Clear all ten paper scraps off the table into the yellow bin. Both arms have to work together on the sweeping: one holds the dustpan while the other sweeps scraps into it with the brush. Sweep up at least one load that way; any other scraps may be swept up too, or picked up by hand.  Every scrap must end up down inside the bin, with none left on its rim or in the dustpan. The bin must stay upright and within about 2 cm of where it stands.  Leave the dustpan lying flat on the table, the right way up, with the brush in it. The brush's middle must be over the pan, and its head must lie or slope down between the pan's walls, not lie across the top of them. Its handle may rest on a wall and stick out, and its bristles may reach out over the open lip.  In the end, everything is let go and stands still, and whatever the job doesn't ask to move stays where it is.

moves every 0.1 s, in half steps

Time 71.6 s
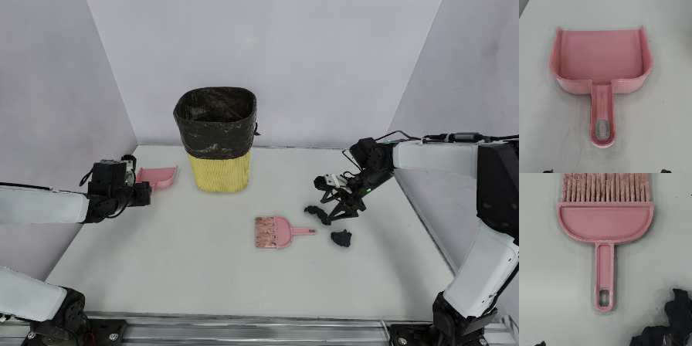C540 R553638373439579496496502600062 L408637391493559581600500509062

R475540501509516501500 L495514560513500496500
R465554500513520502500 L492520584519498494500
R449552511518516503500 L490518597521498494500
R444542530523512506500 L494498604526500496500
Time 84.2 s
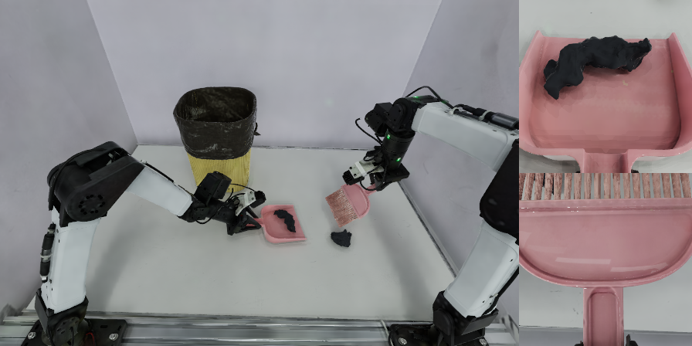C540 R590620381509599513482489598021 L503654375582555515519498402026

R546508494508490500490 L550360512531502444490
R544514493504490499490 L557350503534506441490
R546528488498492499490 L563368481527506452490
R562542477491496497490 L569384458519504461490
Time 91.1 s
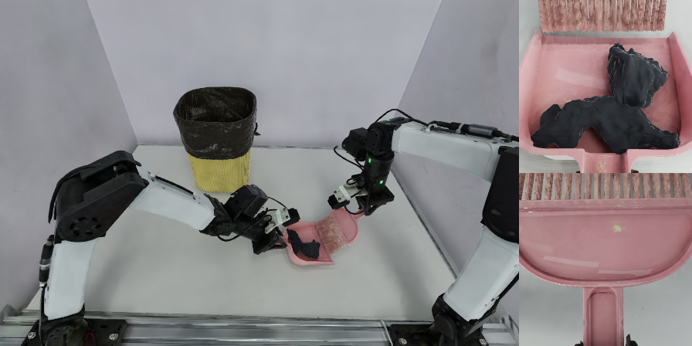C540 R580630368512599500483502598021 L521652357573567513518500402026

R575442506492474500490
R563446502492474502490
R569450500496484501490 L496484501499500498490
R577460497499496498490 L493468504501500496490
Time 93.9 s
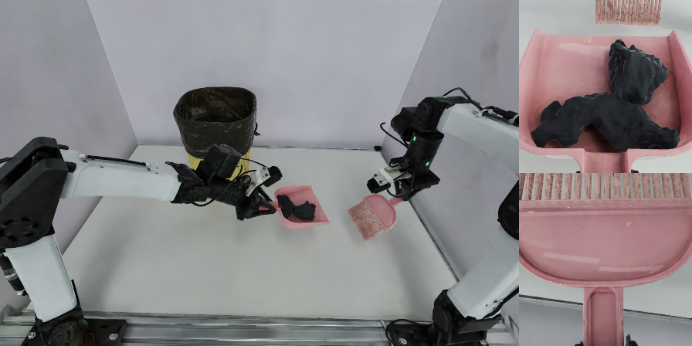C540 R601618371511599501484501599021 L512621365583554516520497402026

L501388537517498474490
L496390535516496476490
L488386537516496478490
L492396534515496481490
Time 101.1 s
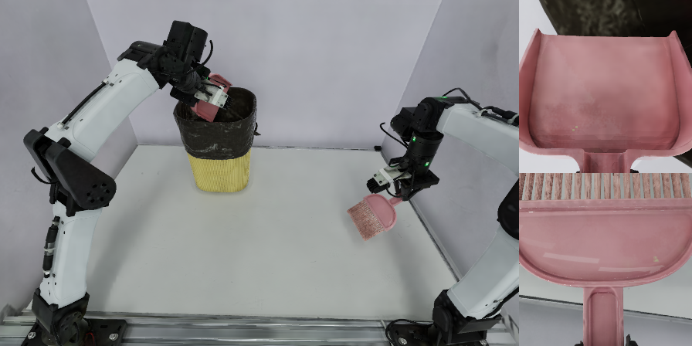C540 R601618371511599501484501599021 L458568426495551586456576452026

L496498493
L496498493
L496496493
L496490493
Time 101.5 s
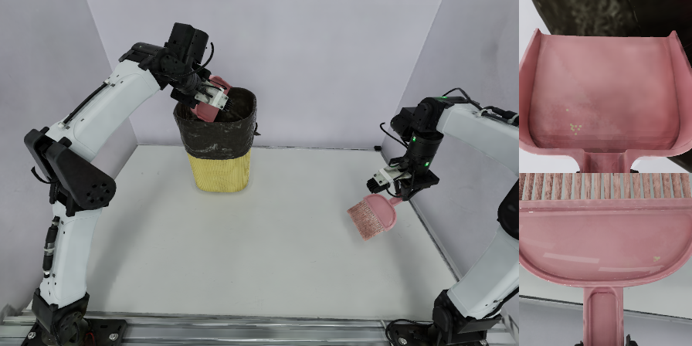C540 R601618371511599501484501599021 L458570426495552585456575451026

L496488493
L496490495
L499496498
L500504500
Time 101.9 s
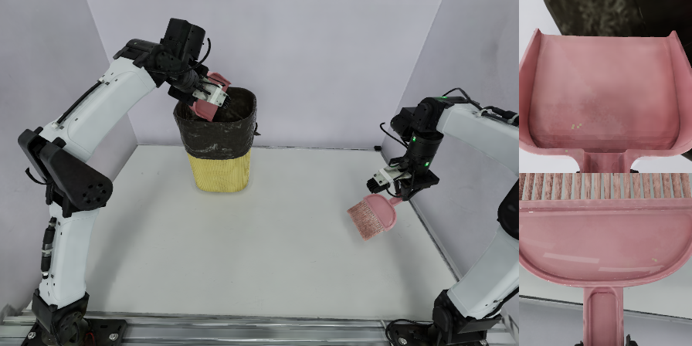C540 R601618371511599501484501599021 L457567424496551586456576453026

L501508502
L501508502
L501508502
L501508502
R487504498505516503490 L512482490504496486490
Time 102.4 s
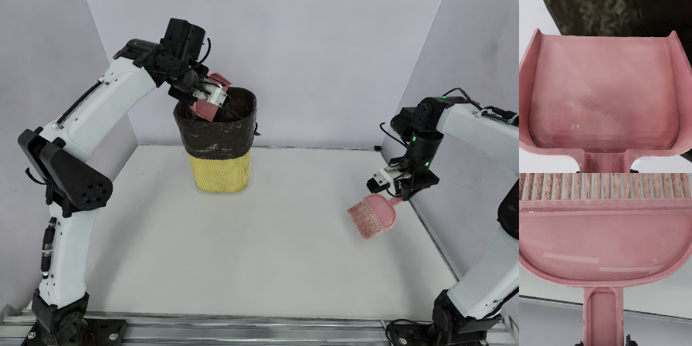C540 R601618371511599501484501599021 L457567424496551586456576453026

R472508496511532507490 L521458479512494471490
R458512494516544510490 L532436467516490455490
R450516488518552511490 L540416454521490445490
R447514485521556514490 L547406450522490437490
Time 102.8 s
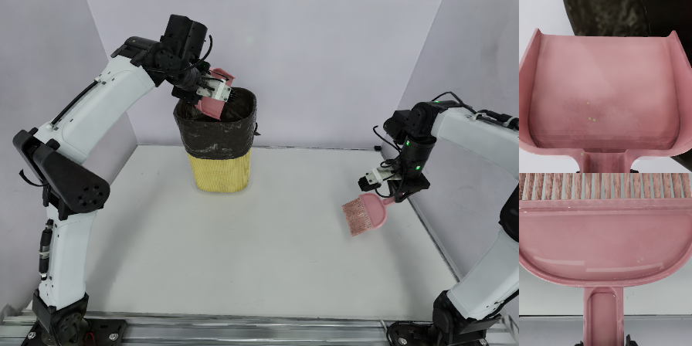C540 R597620370510599504502495600021 L462563420501549587469583454026

R446510487524560516490 L549404447521488433490
R446512489524560518490 L549418449517488432490
R445514492524560518490 L554434450512488431490
R448516493522562518490 L558448451508486431490
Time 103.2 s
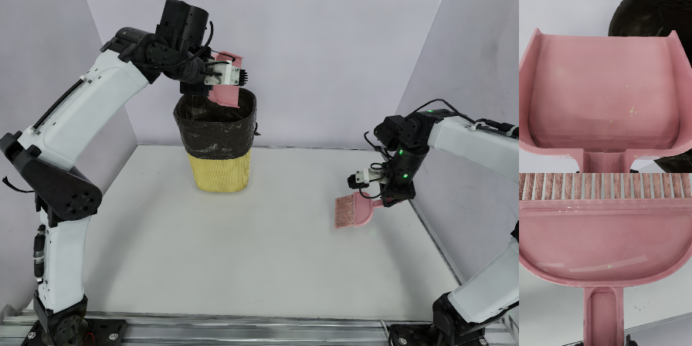C540 R589622368507599512527487595021 L470554412511543590495591458026

R449514497523562520490 L558454449506486429490
R451514498525562520490 L559472446499484429490
R454516499525562520490 L561488448495484430490
R458514500525562520490 L562504450492482433490
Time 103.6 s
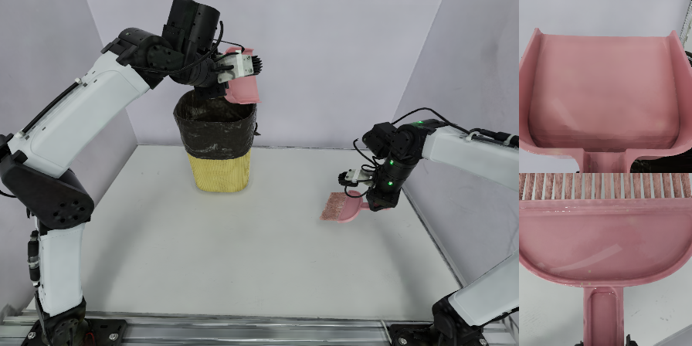C540 R581625366504598518552482584021 L479552403519541589522587455026

R462514505525564520490 L565516453490482434490
R469514509525564520490 L562524458489480438490
R472514511525564520490 L559528461488480439490
R474514512525564520490 L554532465489480443490
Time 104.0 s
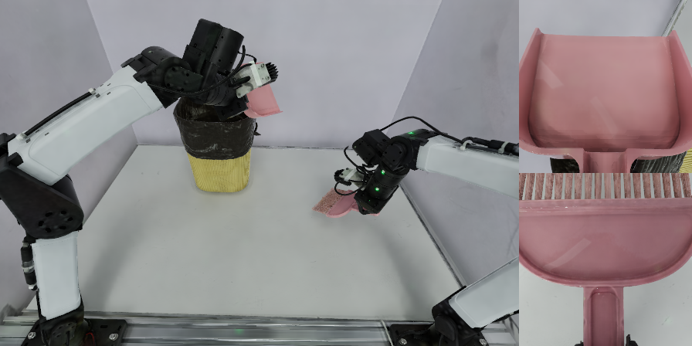C540 R575628366502597524574482565021 L490561396524545586542575449026

R477512513525564520490 L553536467489480445490
R482514518523564520490 L549538470489478449490
R489514518523564520490 L550538472489478451490
R494516523523564520490 L549542475490478453490
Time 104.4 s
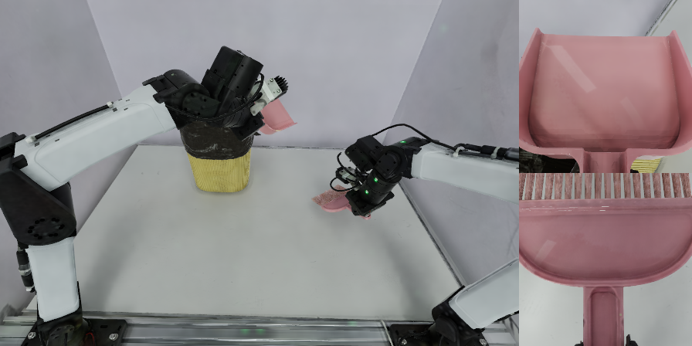C540 R572631367503596530588484544021 L496569390527547584557563447026

R498518521520562519490 L547554477489478457490
R504518526519562519490 L546560480490478459490
R509520529516562518490 L547558482490478461490
R518526530512564517490 L546562486491478463490
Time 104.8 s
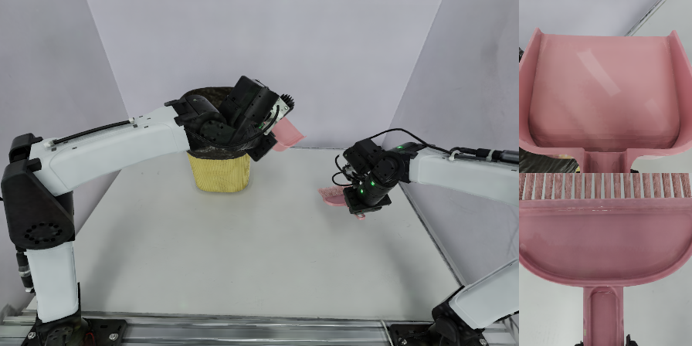C540 R571633369503594535599492514021 L504581385528550582570548446026

R526534532507564515490 L546568488489478466490
R538540534504564513490 L547580490489476470490
R546540534502564512490 L550592491488476474490
R535530527503548510490 L550606491487478477490
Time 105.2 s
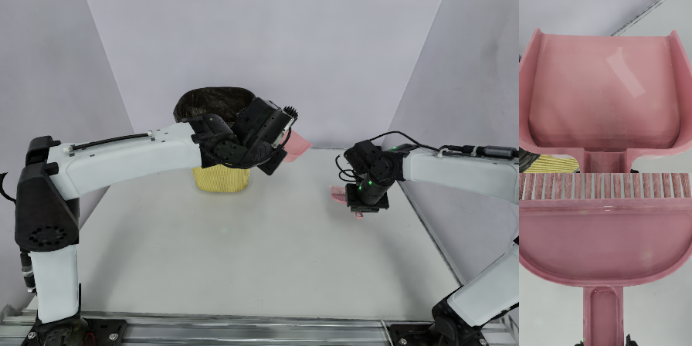C540 R574637373506594533599498489021 L509588382529551581578536449026

R524520518504532505490 L548610492487478479490
R512510513505520503490 L544608493487478479490
R507506510505512503490 L543602495490476480490
R505506509504508501490 L540602494490476480490
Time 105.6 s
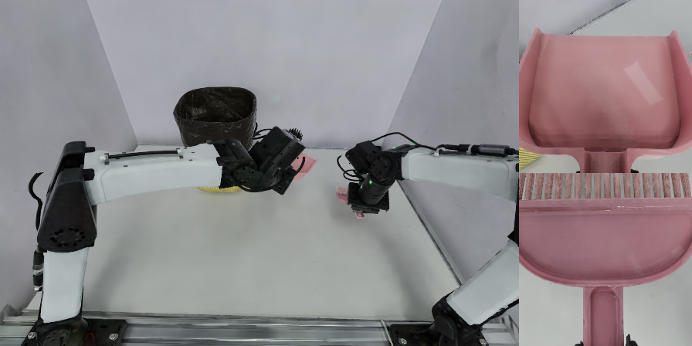C540 R577639374508595531597500476021 L515603380528556578584525452026

R505504509504506501490 L538604495490478482490
R505504509504504501490 L536608493491478484490
R505504509504504501490 L534610494491478484490
R504504507 L534608494493478485490
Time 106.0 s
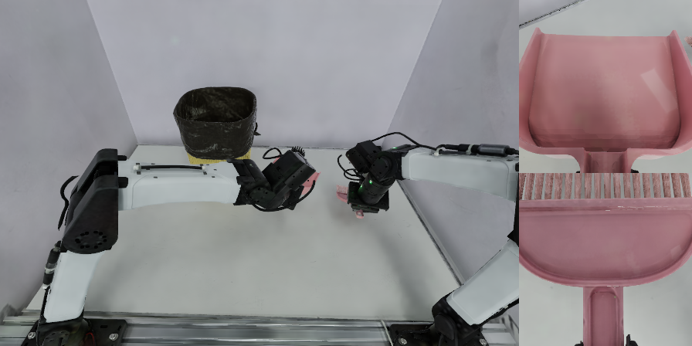C540 R577639375508594532597501475021 L521618378527559576590514458026

R505504503 L530610495493478485490
R504506499 L528612496494478487490
R505506496 L526612496495478489490
R505506494 L522612497495478489490
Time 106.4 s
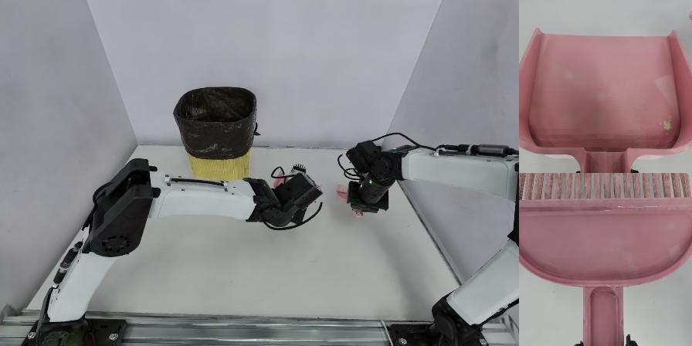C540 R577639376507594533597502474021 L524631377525561575593507463026

R505504496 L520602498495480491490
R504502499 L519584500497482490490
L517566501500484492490
L518542503503486491490
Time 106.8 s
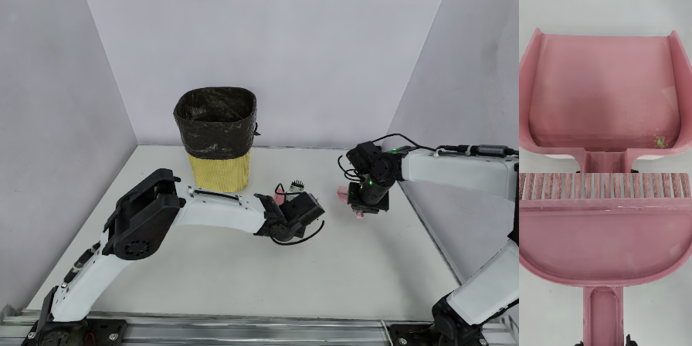C540 R577639376508594533597501474021 L526647376521565573595504469026

L518532503504488493490
L518524505506490492490
L516524505506490494490
L512528505505492496490
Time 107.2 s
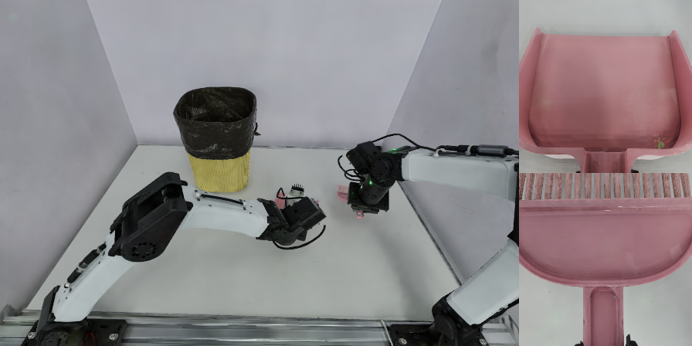C540 R577639376508594533596501474021 L527650376522565573596501471026

L509528503506492498490
L509528503506492498490
L509526503506492498490
L507526504506494500490
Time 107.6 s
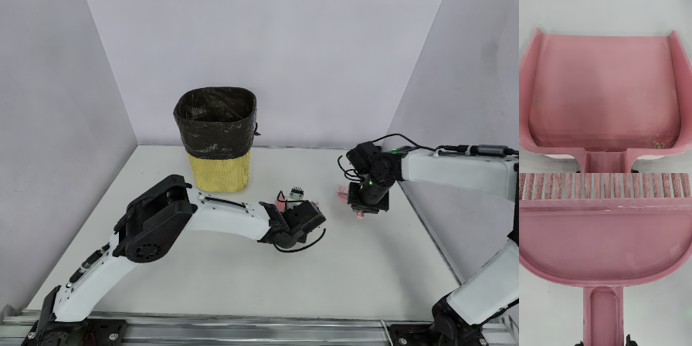C540 R577640376508594533596501474021 L528653376521565573596500472026

L507520504506494500490
L505518503505494503490
L505518503505494503490
L503516503505494503490
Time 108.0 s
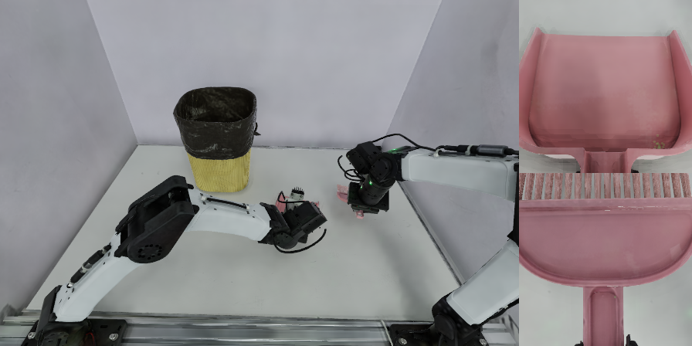C540 R577640376508594533596501474021 L528653376522565573596499473026

L502516501505494503490
L501518502505496503490
L500516500503496503490
L498512499
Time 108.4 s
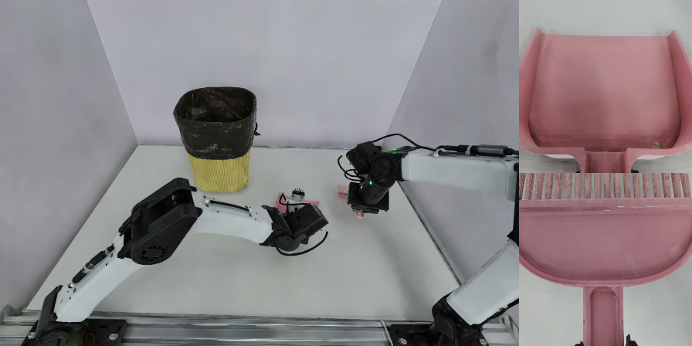C540 R577640376508594533596501474021 L529654376521563575597499474026

L496510499
L494510500
L494508500
L494508500
L494508500
L496508499
L495508497
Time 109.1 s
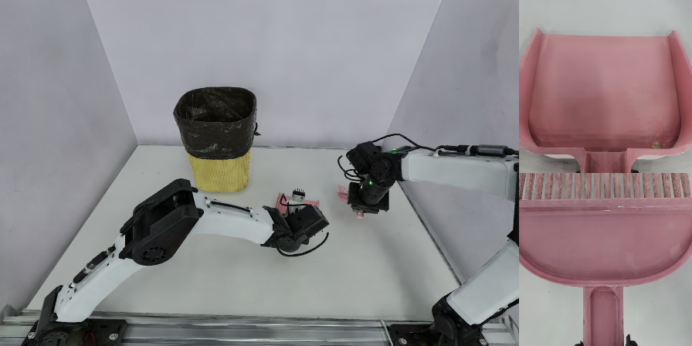C540 R577640376508594533596501474021 L530654376520562576597499475026

L495508497
L495508497
L493508498
L495506497499500502540
L495506497499500502540
L496504499499500502540
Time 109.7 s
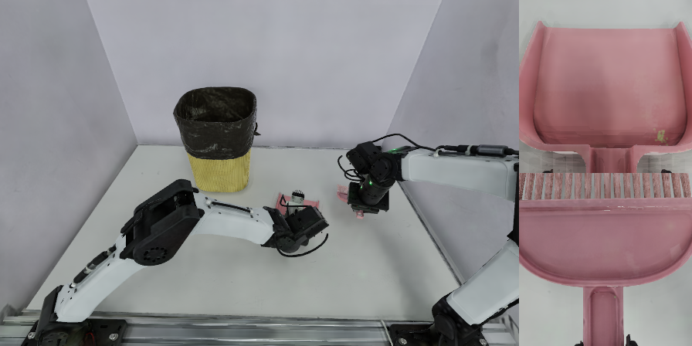C540 R577640376508594533596501474021 L528655376519564575597501475062

L502494501501500498518
L507488502503500495514
L509484503502500493507
L506456492502500493500
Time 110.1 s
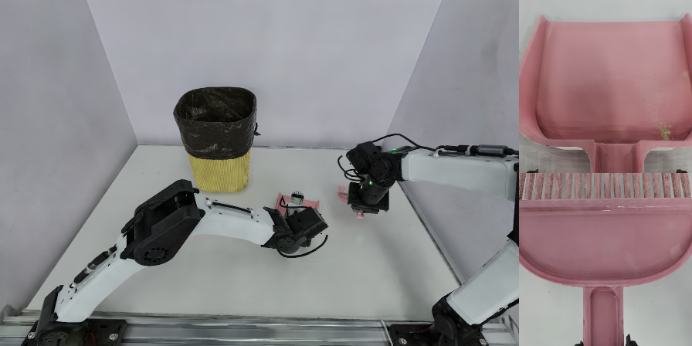C540 R577640376508594533596501474021 L528657376517565574597503475080

L502430480502502493500
L497404470502502493500
L501396468503502491500
R482496501504502501490 L480384469500506492500
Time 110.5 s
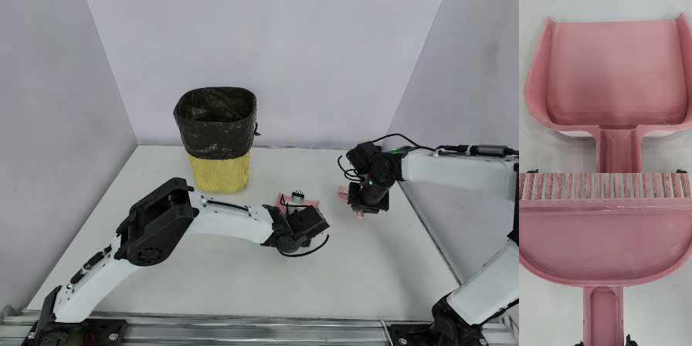C540 R577640376508594533596501474021 L527651373517566574596504474080

R464494505506504500490 L458390473495512497500
R458494507507504502490 L448412480492512502500
R435494512509506503490 L439424485489518505500
R421494516512508507490 L433434491485524507500
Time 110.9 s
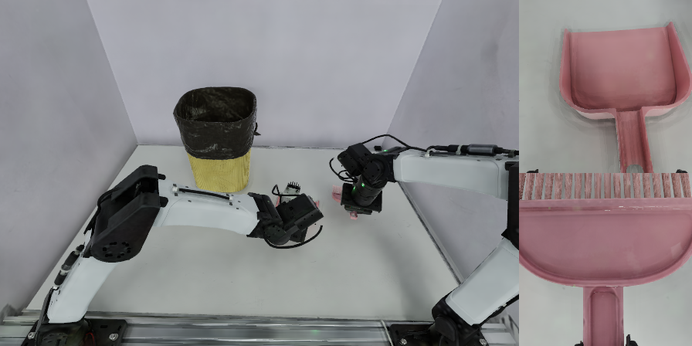C540 R572640376509594534596501473021 L520641368520569570595505468080

R408494520512510507490 L411450496480528510500
R399496518512510507490 L408448499480532510500
R402494522512512507490 L413446497481534508500
R403496519510510505490 L418450492483536505500
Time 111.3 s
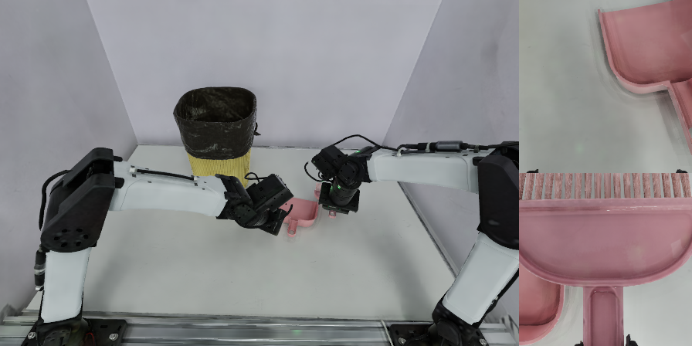C540 R556641378507593537596503472021 L504637370521577560590508457080

R407498516506508505490 L419456489482538503500
R410500513502506501490 L419462487482538503500
R414510507498504499490 L417464488484536501500
R417520502494500494490 L418464485485536498500
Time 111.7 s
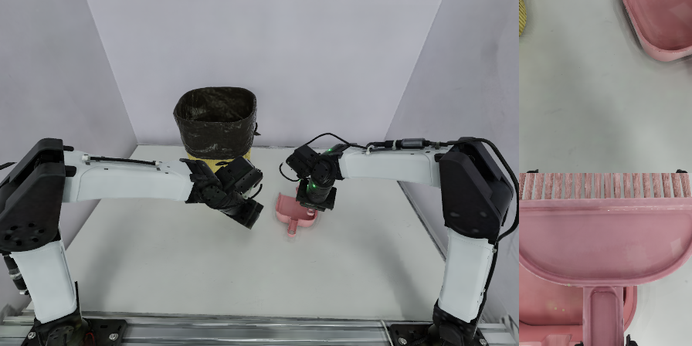C540 R543642381506592538596505471021 L492634370525583550584507447080

R422528499491498492490 L418466483486534496500
R446532496491498492490 L419466481490530495500
R469534493494498494490 L419468481493526492500
R485532492496498495490 L420470478495522491500
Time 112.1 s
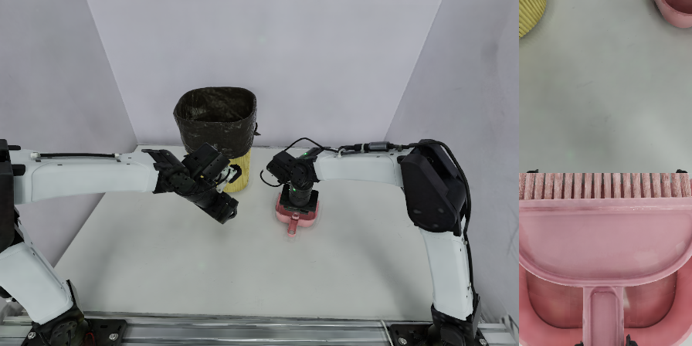C540 R533649382509594534596501473021 L475630369530586542579503438080

R490520495 L423470480497516490500
R490510495 L430472482501510489500
R488502495 L442476482501506491500
R488500495 L453482483501506491500
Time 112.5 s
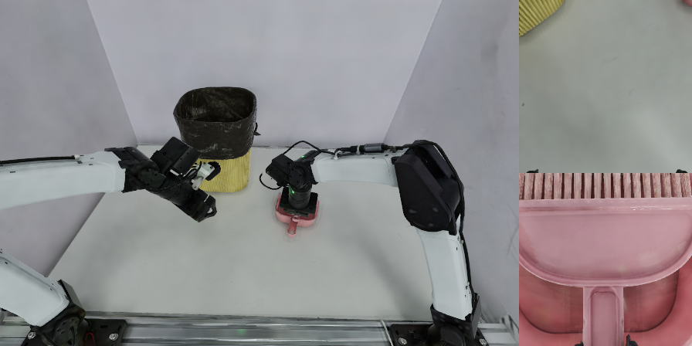C540 R533651381510594532596499473021 L463627368532586541578501437080

R488500495 L467484487502504493500
R489500497 L472488490504502493500
R491500497 L476488491504500493500
R496500499 L481488491504500493500
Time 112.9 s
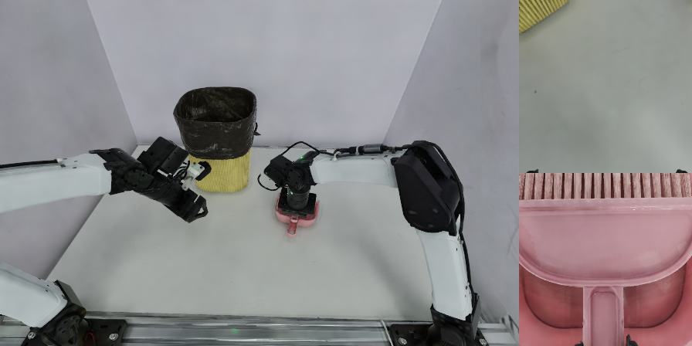C540 R532651381509594533597500474021 L458627367532585541579500439080

L484486495506500492500
L486486494506500494500
L483488493505498494500
L484488496506498494500
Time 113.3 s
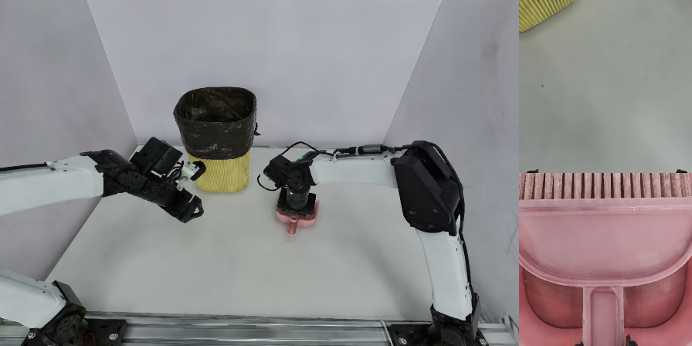C540 R532651381509594533596500474021 L455626366532585543580500440080

L487488498505498494500
L491492499505500494500
L498490499505500494500
L499492498505502494500
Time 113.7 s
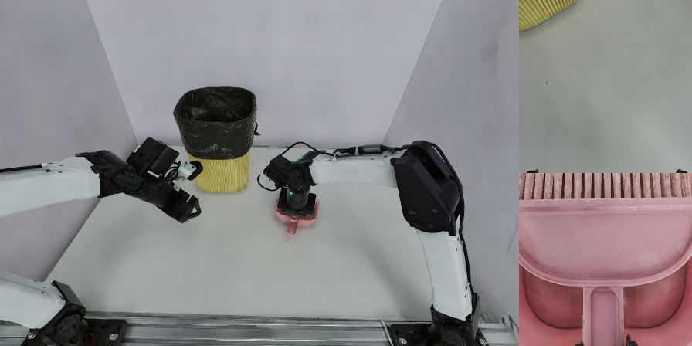C540 R532651381509594533596500474021 L454626366531584543581500441080

L500490500505502494500
L500490500505502494500
L502490501505502494500
L504492501503502495500
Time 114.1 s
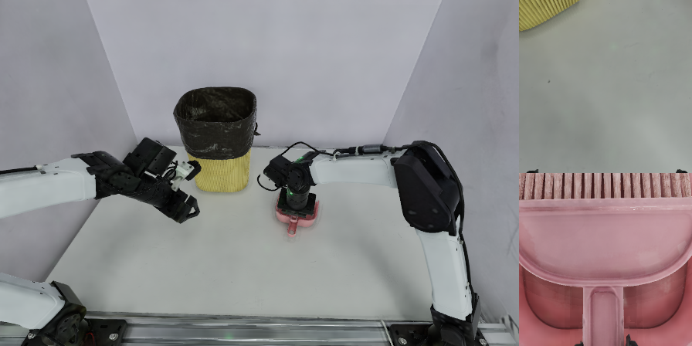C540 R532651381509594533596500474021 L453625366532584544581500441080

L507494502
L507496504
L506498505
L503498503
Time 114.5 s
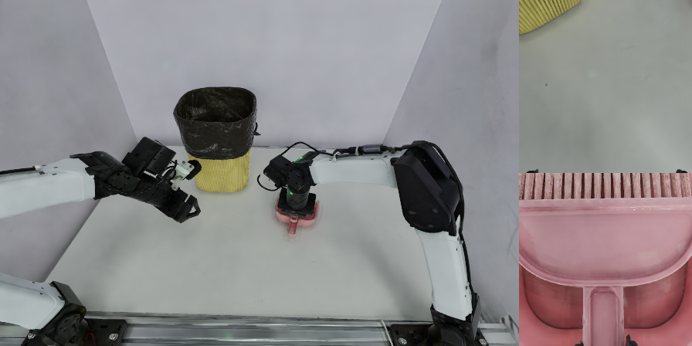C540 R532651381509594533596500474021 L454625366533583544581499441080

hold
hold
hold
R499500498499500498527
R499500498500500500527
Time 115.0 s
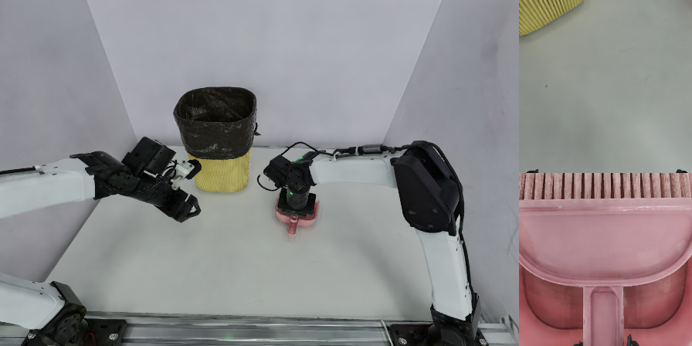C540 R532651381509594533596500474022 L454625366534583545580499441080

R500498500500500500524
hold
R499484498498502499500
R499472496
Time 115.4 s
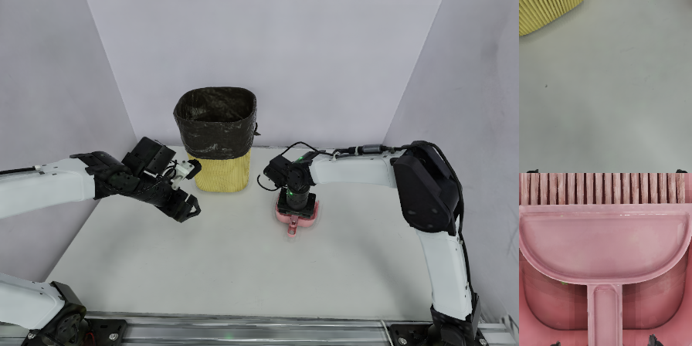C540 R531650381509594534596500473046 L454625366534583545580499441080

R500444492494502494500
R503424482488502489500
R506414473484504482500
R510416464480504477500
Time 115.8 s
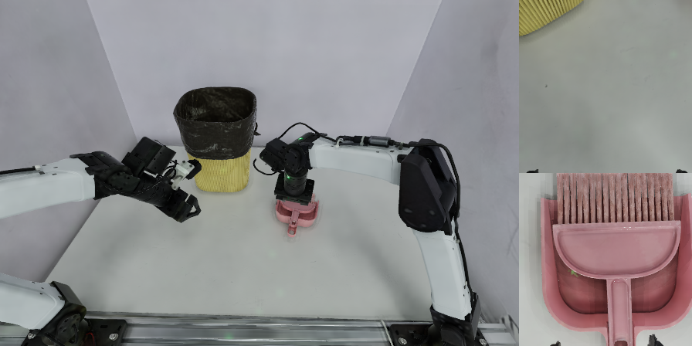C540 R528638383510594533596500471046 L454625366534583545580499441080

R516412449481502479500
R522402443484500482500
R523404445494498495500
R518408455506496506500
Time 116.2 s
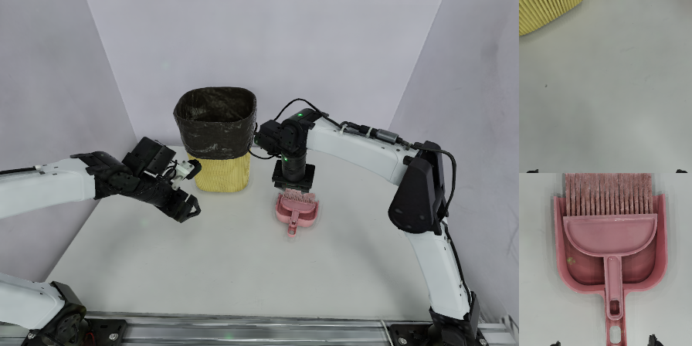C540 R527624379513594531596496471046 L454625366534583544580499441080

R518442463506496506500
R515454473506496506500
R508468485504498505500
R507484488
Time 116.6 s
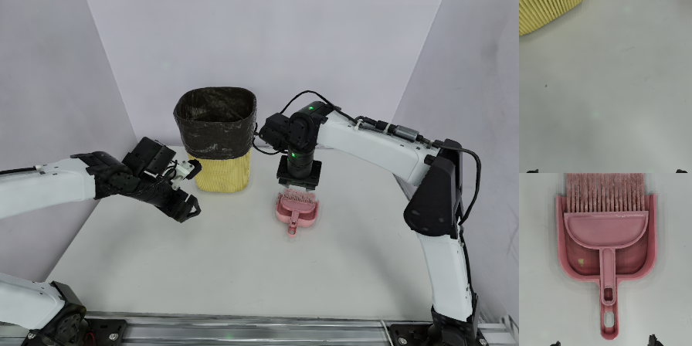C540 R529618377510594533596499472046 L454625366534583544580499441080

R505492488
R505492488
R505492488
R503490491
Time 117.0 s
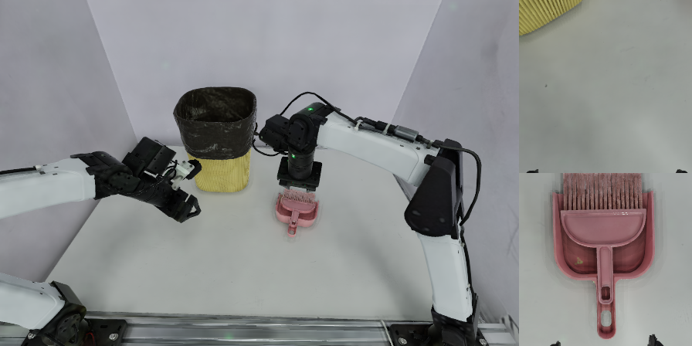C540 R530619376511594532596498473046 L454625366534583544580499441080

R502488493
R501490498
hold
hold
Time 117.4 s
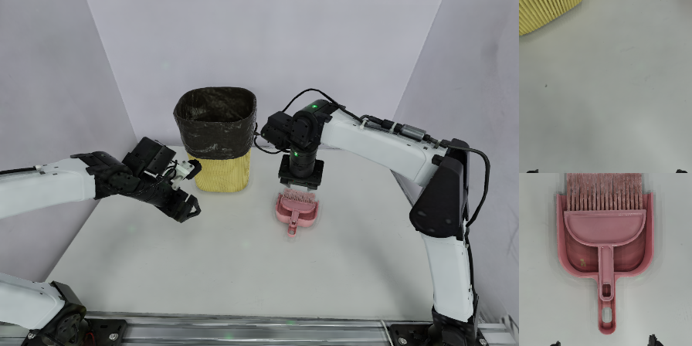C540 R530617375509594534596500473046 L454625366534583544580499441080

R500506500
R500506500
R500506500
R500506500
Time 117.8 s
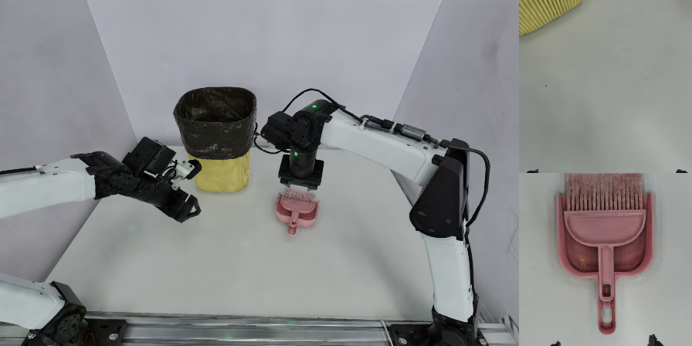C540 R530617375509594534596500473046 L454625366534583544580499441080

R500506500
R500504500
hold
hold
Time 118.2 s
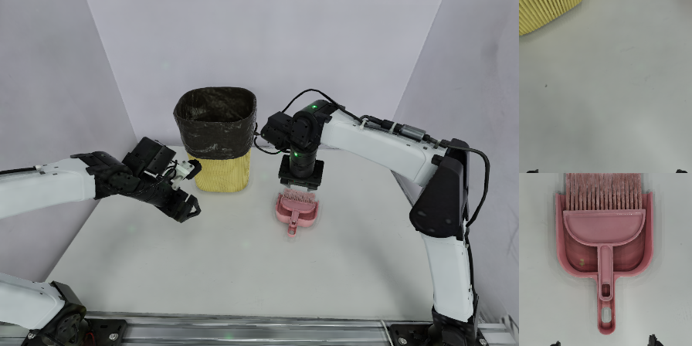C540 R530617375510594533596500473046 L454625366534583544580499441080

hold
hold
hold
hold
